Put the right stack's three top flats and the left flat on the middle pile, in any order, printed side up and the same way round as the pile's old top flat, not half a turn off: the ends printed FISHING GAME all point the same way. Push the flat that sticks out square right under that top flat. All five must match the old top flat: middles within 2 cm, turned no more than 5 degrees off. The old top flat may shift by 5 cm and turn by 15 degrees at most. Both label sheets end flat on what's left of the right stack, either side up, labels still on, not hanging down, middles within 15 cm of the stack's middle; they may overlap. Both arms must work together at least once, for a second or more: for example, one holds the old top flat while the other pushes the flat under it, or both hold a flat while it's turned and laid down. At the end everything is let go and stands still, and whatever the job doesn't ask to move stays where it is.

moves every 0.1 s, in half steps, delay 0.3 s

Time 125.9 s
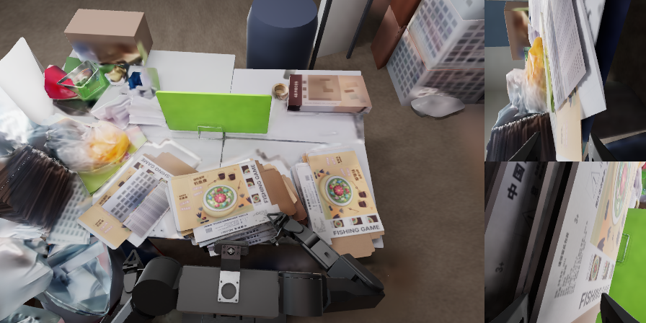C560 R537828363432548555463413531050e620776284 L382843327480524595505597477032e385776232

R569480470495506493500
R564458484497508495500
R567466515497520498490
R576496536492532501490
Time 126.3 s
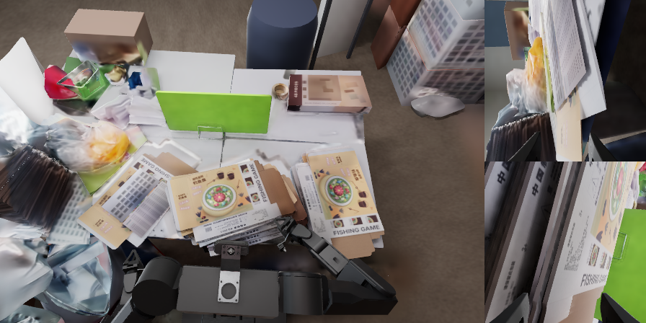C560 R546825356431548555463412531050e626768279 L382843327480524595505597477032e385776232

R557512527491524498495
R565522530491526495493
R572522541490532500493
R566520536493526499500
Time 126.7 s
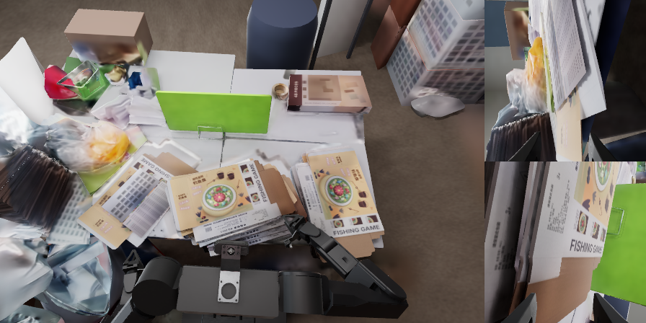C560 R554818359437547562470412537039e629762276 L382843327480524595505597477032e385776232

R562520538492528501492
R567518545490534503492
R559516538493526499495
R562512541493528499492
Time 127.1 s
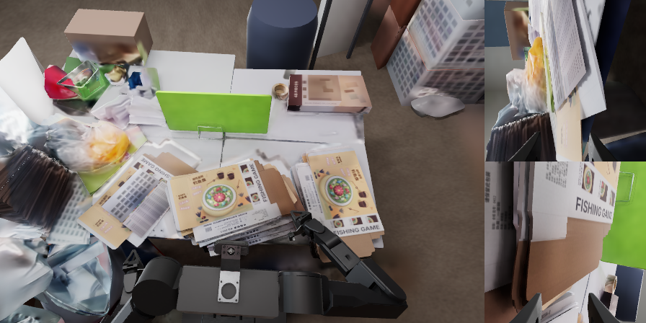C560 R563819366448550569478414545030e629762276 L382843327480524595505597477032e385776232

R570514547490534503492
R559512541494526501500
R564514542494528501494
R570518544492534504494
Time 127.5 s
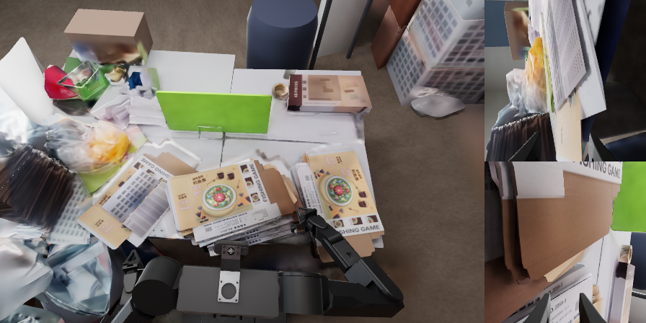C560 R572821373460552575490416553017e628764276 L382843327480524595505597477032e385776232

R562516541493528502500
R565516540493528502493
R572520544490532503493
R568520540493528502500
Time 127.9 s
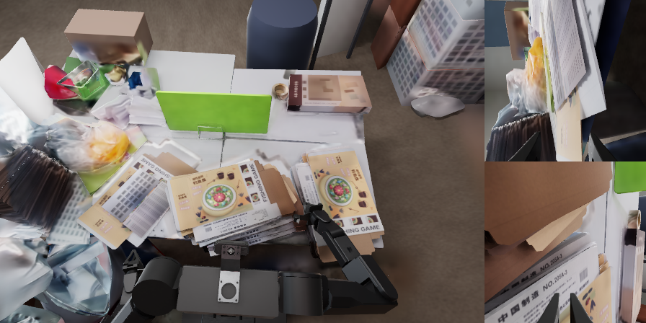C560 R579822380471554579501418557007e626768278 L382843327480524595505597477032e385776232

R568520540493528502500
R574528542490532503500
R571526543493530502500
R569528541492530504500
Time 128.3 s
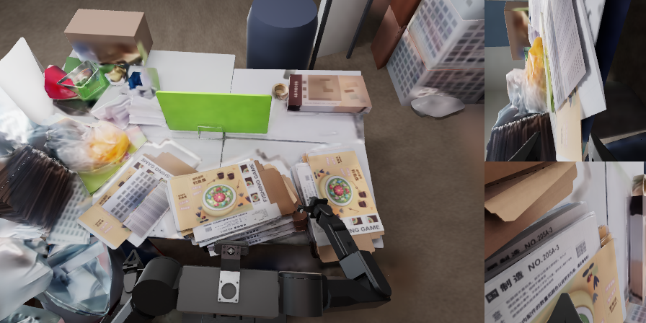C560 R589824389484556581514420558000e623772282 L382843327480524595505597477032e385776232

R574536538489530504500
R572532538492528504500
R556524523493520502500
R550524514493518502500
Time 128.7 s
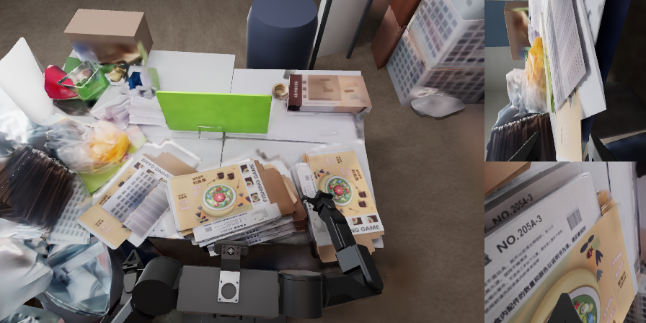C560 R597827396496559581525422558000e620775287 L382843327480524595505597477032e385776232

R547524514493518502500
R543522516495518503500
R540520511496514502500
R536520506494512501500
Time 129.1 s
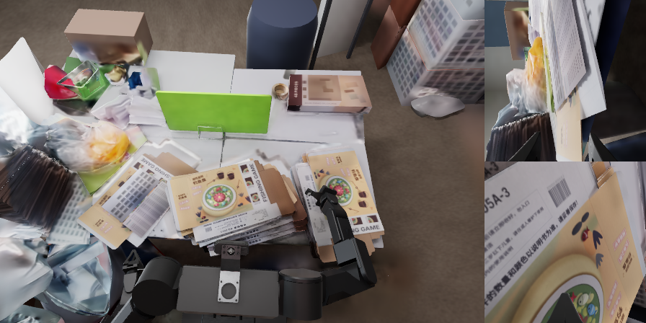C560 R606831404506561579535425556000e617777293 L382843327480524595505597477032e385776232

R536518503494512501500
R532514505494510501500
R529516502494510501500
R530516503496510502500
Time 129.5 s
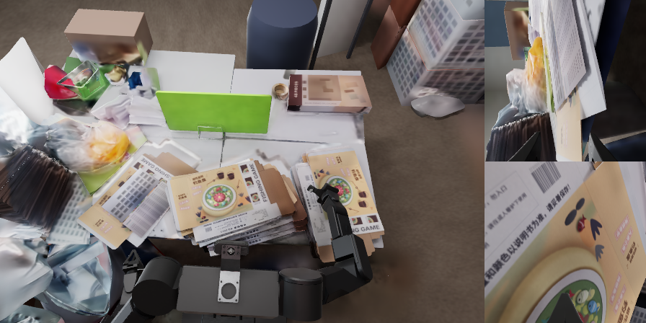C560 R610833407510562577540426555000e615778297 L382843327480524595505597477032e385776232

R527516501496508502500
R525514497496508499500
R522510494496506499500
R518510494
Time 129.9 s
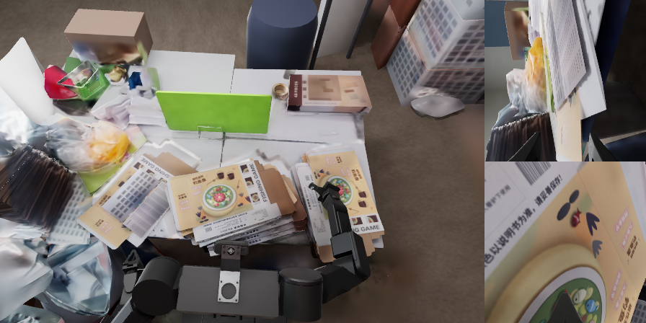C560 R612834409512563576542427554000e613778299 L382843327480524595505597477032e385776232

R518508494
R518508494
R518508494
R514508495
R510504497
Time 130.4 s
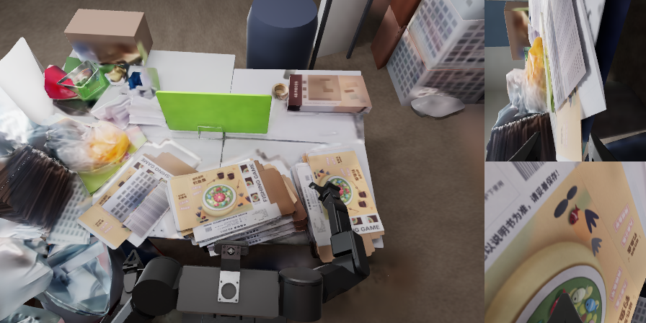C560 R613834409513564576543427553000e613778300 L382843327480524595505597477032e385776232

R504500498
hold
hold
R495520496
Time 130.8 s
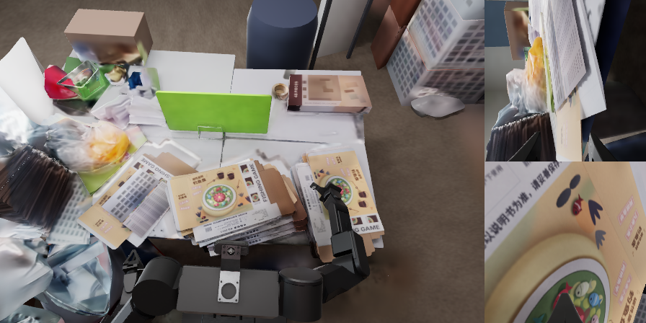C560 R615835408515565575544428554000e613779300 L382843327480524595505597477032e385776232

R491542493
R489554489
R490552484
R498544480
R500538477
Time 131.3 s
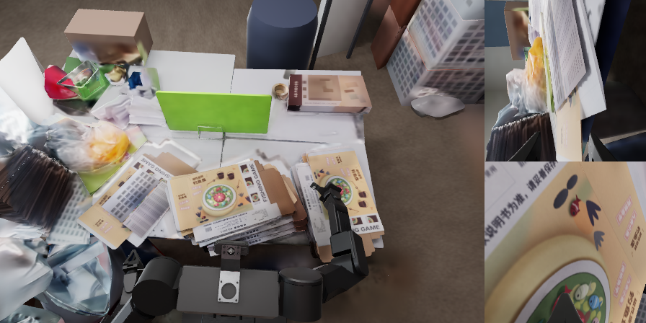C560 R615836409515563576545427552000e612779300 L382843327480524595505597477032e385776232

R499530466
R497524455
R504524427496504499500
R511528407494510498500
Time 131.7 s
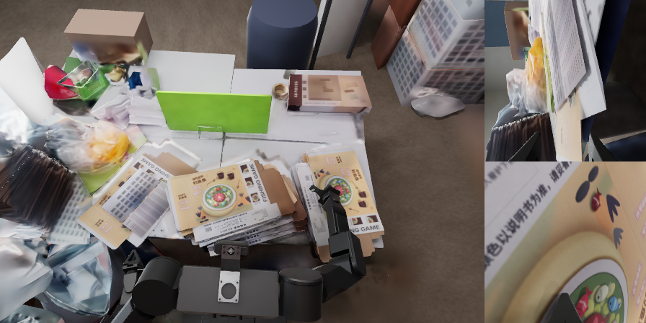C560 R615841408515563576545427551000e611781299 L382843327480524595505597477032e385776232

R512526423494506498500
R512526426491506498500
R515526415491510498500
R512526426492506497500
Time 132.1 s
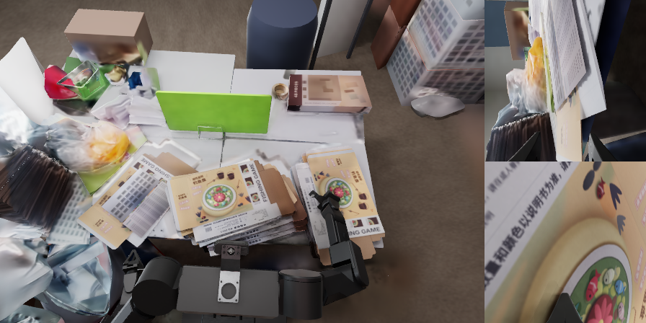C560 R614841399518561577548426548000e613783291 L382843327480524595505597477032e385776232

R513526421492506497500
R515526413493510499500
R512526423493506499500
R514524424491506498500
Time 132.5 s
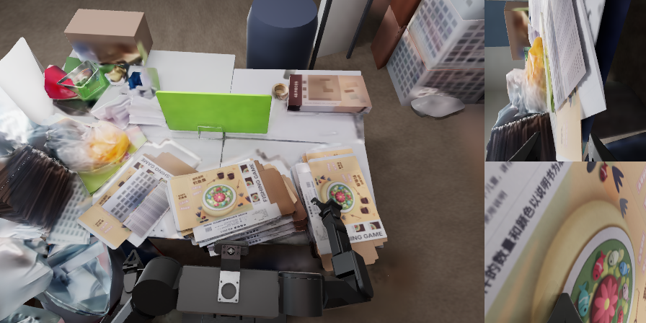C560 R616842390522561576550426545000e615783281 L382843327480524595505597477032e385776232

R514526414491510498500
R511526425491506498500
R509526423491506498500
R511526415490510500500
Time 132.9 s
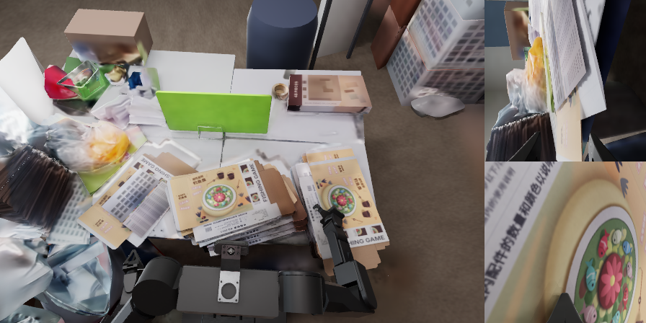C560 R618842379527561574554426541000e616783272 L382843327480524595505597477032e385776232

R508526422490506500500
R507524439491502498500
R505526445491500498500
R505502448490500500500
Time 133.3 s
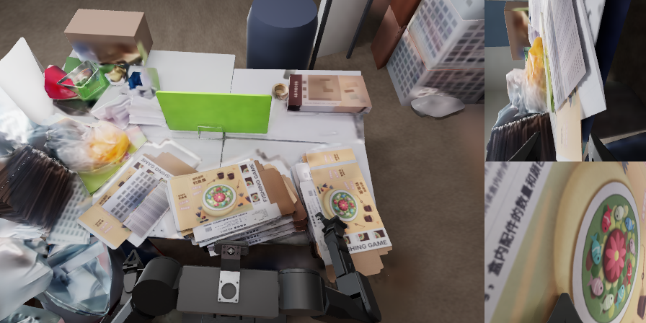C560 R620843368532561572556426538000e616782263 L382843327480524595505597477032e385776232

R505480458490498500500
R492458461500500484500
R480442467512506471500
R456454456515502474514
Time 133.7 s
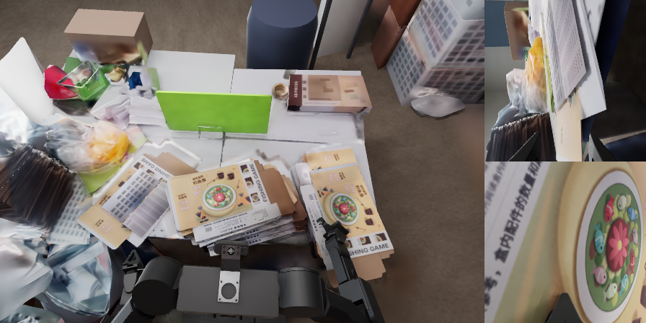C560 R621843362533563571557427538000e617780258 L382843327480524595505597477032e385776232

R448472439512502479506
R460496451505502491505
R463506450502500497500
R469502443505500491507
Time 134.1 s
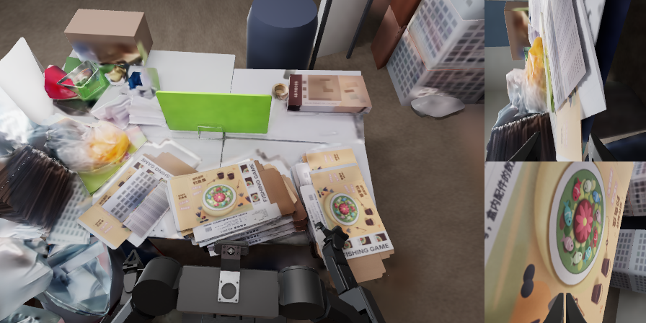C560 R620833353548551572544416531005e618777250 L382843327480524595505597477032e385776232

R460514421502500491507
R461520416502502494511
R461512424503502492507
R462512422502502491500
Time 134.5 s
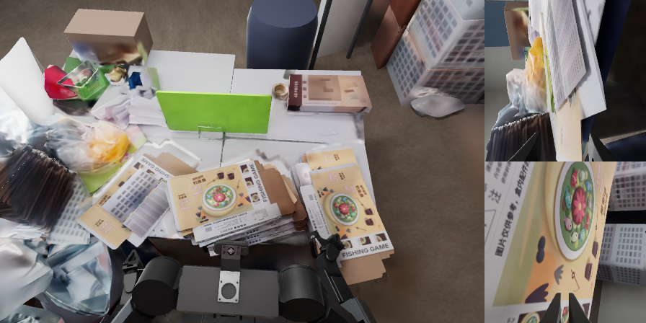C560 R615832343553544573537411526007e614778242 L382843327480524595505597477032e385776232

R460514421502502494507
R462516419502502494507
R460516421501502493505
R464518419501502493508
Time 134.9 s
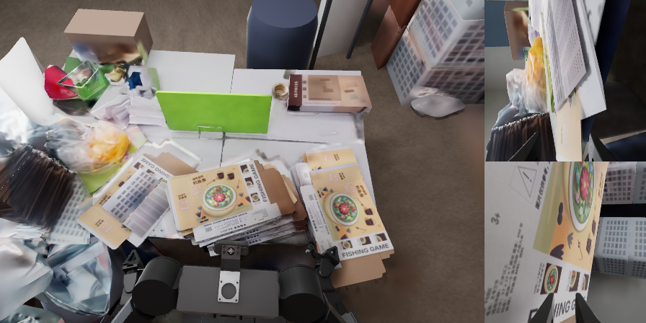C560 R611833331558537573531408522015e610778233 L382843327480524595505597477032e385776232

R466518417501502493507
R472522419498504493500
R479520443
R480516454498502496508
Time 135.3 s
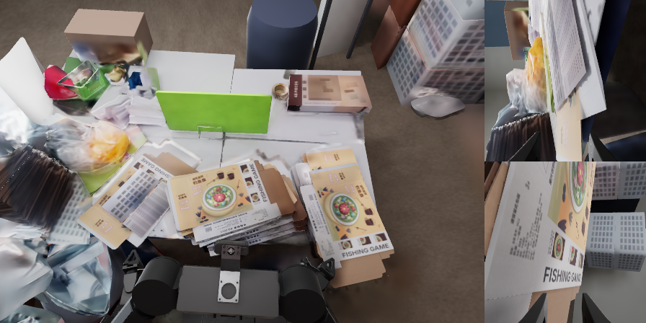C560 R605833316561528574524404516025e602778222 L382843327480524595505597477032e385776232

R482510458501500493508
R481518452497502498505
R486516456495502496500
R487510467
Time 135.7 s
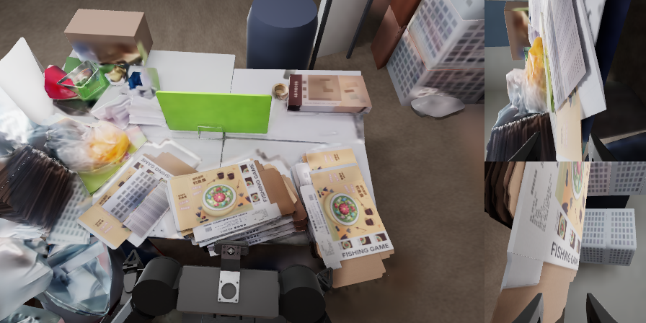C560 R602834308564524573520403514030e597778216 L382843327480524595505597477032e385776232

R488510473
R490508474498500499500
R490506474
R488510473497500498500
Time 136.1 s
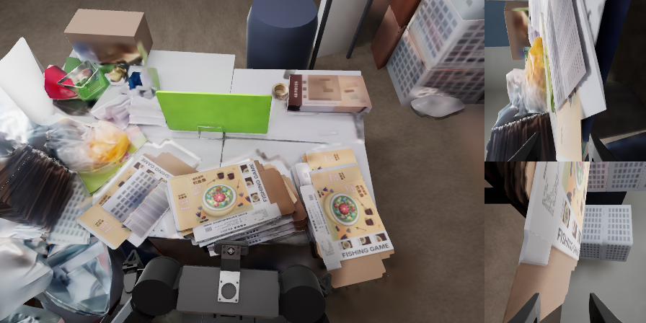C560 R600836301566522572518403513034e593778213 L382843327480524595505597477032e385776232

R490508474
R490508480
R494506485
R493504489
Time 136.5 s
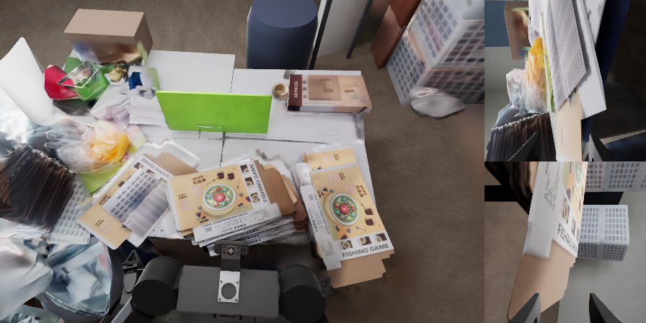C560 R599836298566520572516402513034e591777211 L382843327480524595505597477032e385776232

R495504491
R495504491
R493504489
R496504492
R497504495
hold
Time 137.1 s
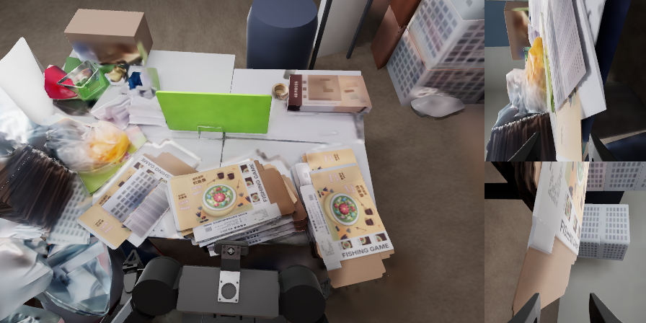C560 R599836297566521572516402513034e591777210 L382843327480524595505597477032e385776232

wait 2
R505502529498496503496
R513502558495492509500
R520492582499490512500
R522472601502486507500
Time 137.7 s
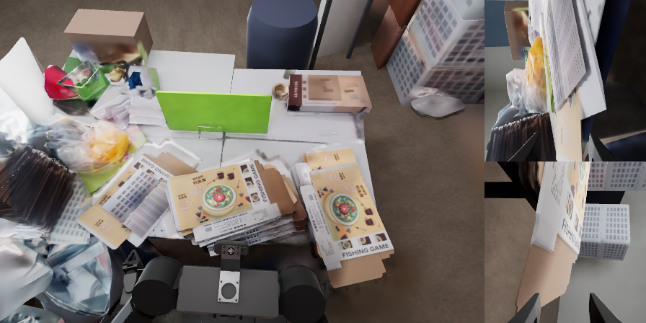C560 R598837296566522572516403515033e591777211 L382843327480524595505597477032e385776232

R520476597501486508500
R518480590500486510500
R520480592498486509492
R520478592498486509492
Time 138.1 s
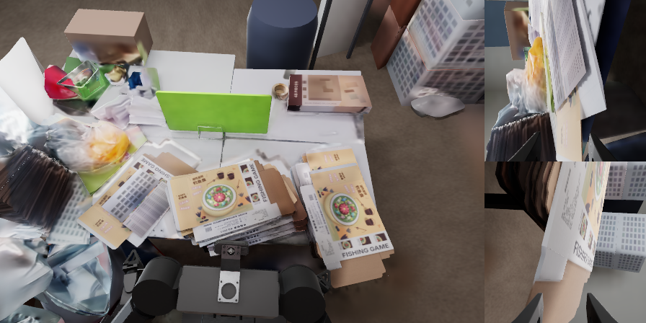C560 R601840305561531573522405522030e597778216 L382843327480524595505597477032e385776232

R519476593501486508500
R520478592501488508500
R521480590499488507500
R523480587498488506500
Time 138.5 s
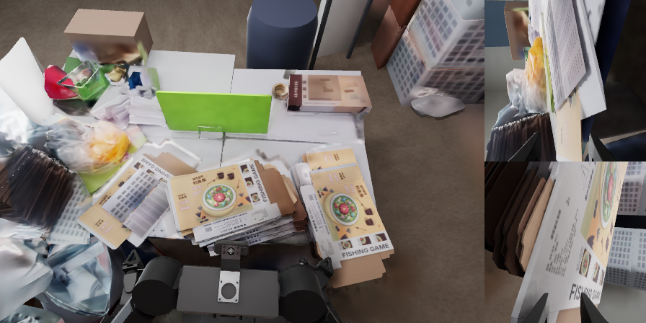C560 R604840322551540576529409529022e606778227 L382843327480524595505597477032e385776232

R526482587497488508492
R528486585497488508492
R529486583496490505500
R530486582495490506500
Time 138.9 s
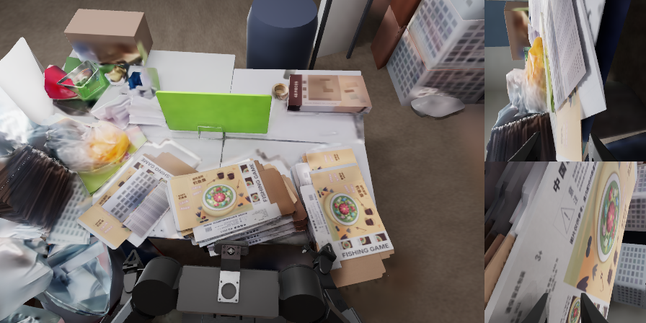C560 R606839335543546578534412534022e612778236 L382843327480524595505597477032e385776232

R530486582497490508500
R536484581496490505500
R534486580495490506495
R536486581495492506495
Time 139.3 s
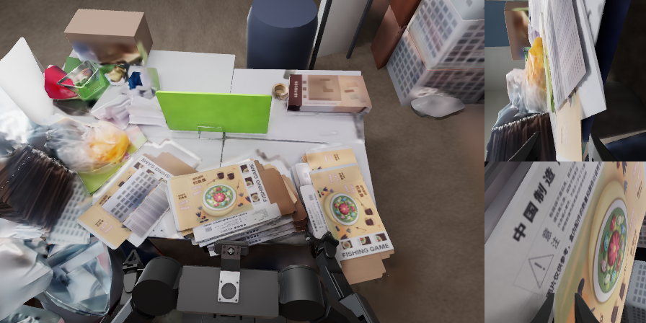C560 R608840350532553578538417541013e616778247 L382843327480524595505597477032e385776232

R538486581496492505500
R537486580495492506500
R539490576492492507500
R541486575496494505500
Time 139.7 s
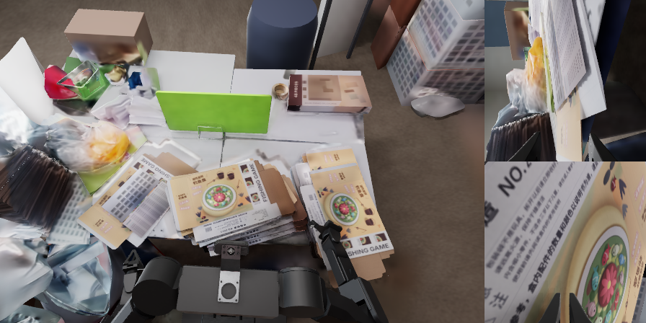C560 R611840366521559578540422548006e619778260 L382843327480524595505597477032e385776232

R540502556498498503494
R533522536498498503494
R521532512
R512528501
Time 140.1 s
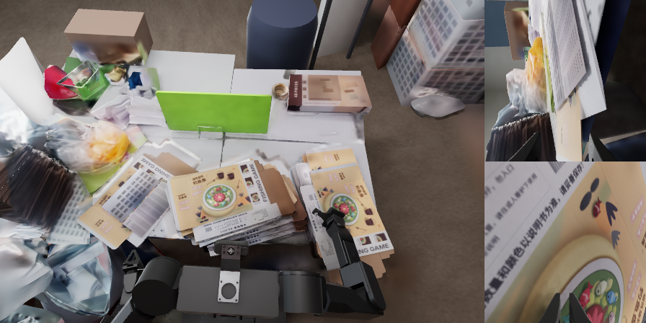C560 R614839379512563577541427554006e620778272 L382843327480524595505597477033e385776232

R501522496
R500528490
R503526474
R505526458494502501500
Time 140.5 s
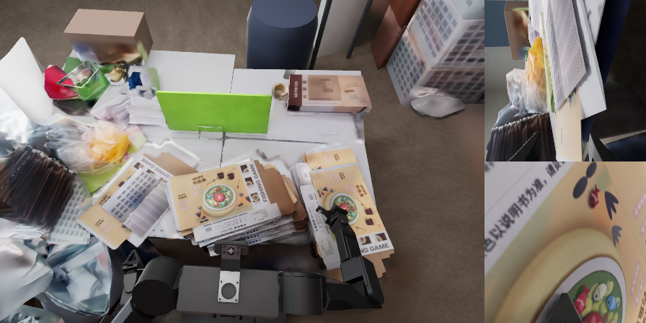C560 R619842383510563577541427554000e620778277 L382843327480524595505597477033e385776232

R511526430492508501500
R517528410490514500500
R518530400490516500500
R520530399490516500500
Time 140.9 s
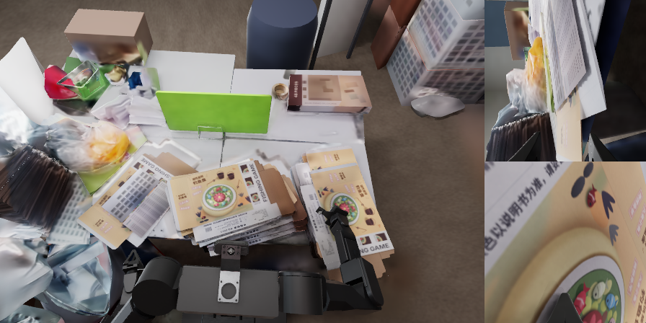C560 R619842383511560579542425552000e619779276 L382843327480524595505597477033e385776232

R517530414488508499500
R514528430487502500500
R512506446487500500500
R512482456490502500500
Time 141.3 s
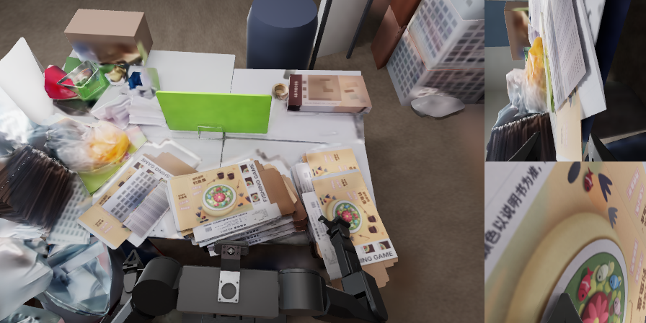C560 R621843369519560578548425546000e620778263 L382843327480524595505597477033e385776232

R498462460500508487500
R485442470513514474500
R462440468520510475514
R450448461520508480506
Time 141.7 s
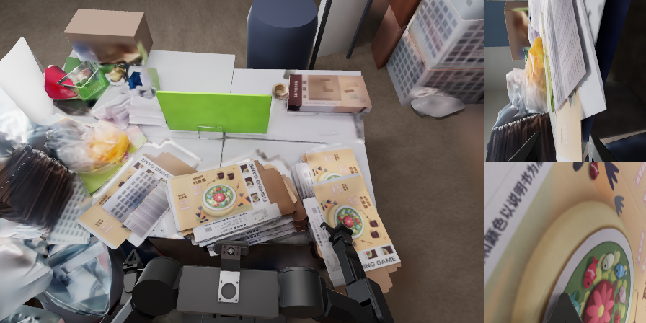C560 R624843359523564574549427548000e621774257 L382843327480524595505597477033e385776232

R453478440511508489508
R461490436509506495500
R472490438509506492500
R483492464507504495500
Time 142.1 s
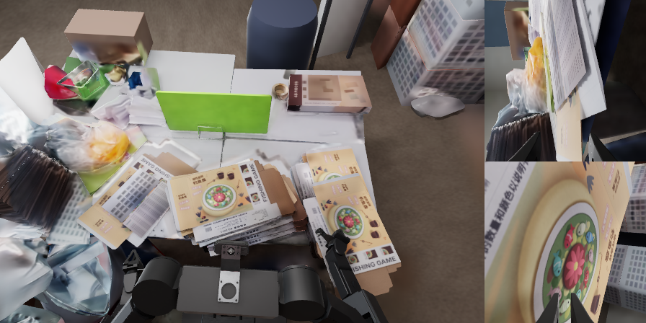C560 R620835350541551576537415537007e619774247 L382843327480524595505597477033e385776232

R481494462507502498507
R483488454511504493507
R476500430506506492505
R480504454502506497500
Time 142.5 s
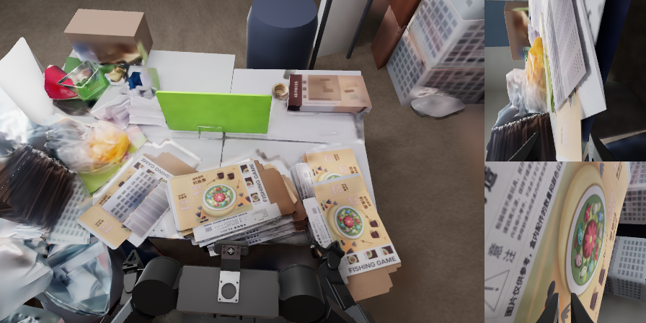C560 R615835338546545576534411532009e615775237 L382843327480524595505597477033e385776232

R481498460505504497507
R480490454509504492507
R474504429505508494500
R483506451502506497500
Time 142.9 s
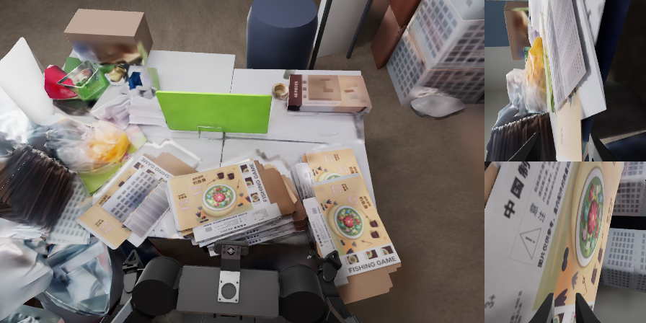C560 R612836327552539576529408527016e610775229 L382843327480524595505597477033e385776232

R485504458504504495507
R487498449507506491507
R483512428503510492505
R487516445499506494500
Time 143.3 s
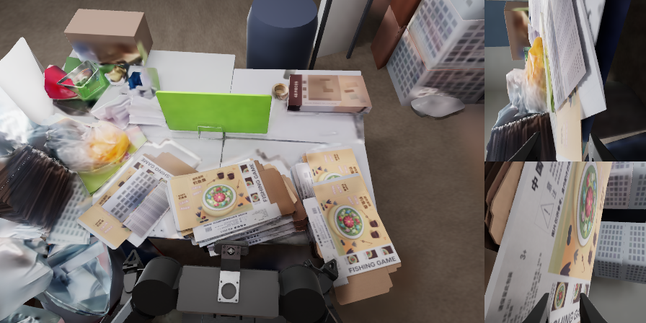C560 R608835317556533576525406522022e604775221 L382843327480524595505597477033e385776232

R492508461501504496508
R493500469504502495507
R493506464502506497500
R495506468501504496500
